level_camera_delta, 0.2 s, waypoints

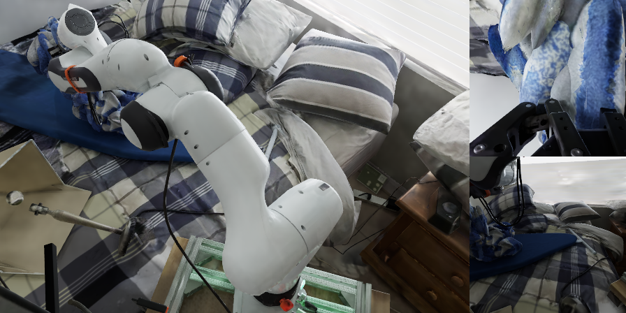R -563 702 956, -51 65 56, -74 0 -68, 31. Camera 1067, -1 81 59, 100 1 0

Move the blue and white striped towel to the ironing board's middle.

R504626486494499495470
